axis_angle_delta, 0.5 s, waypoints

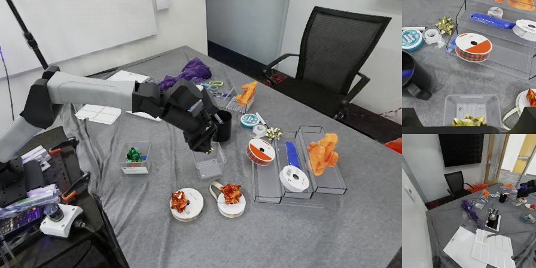R 549 -305 110, 64 -26 -72, -37 -93 0, 46. Camera 269 -727 623, 40 63 -67, 81 -58 -6

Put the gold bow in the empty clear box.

position: -0.4 -0.2 -4.9; rotation: 0.38 0.92 0.02 2.7; gripper: 4.3
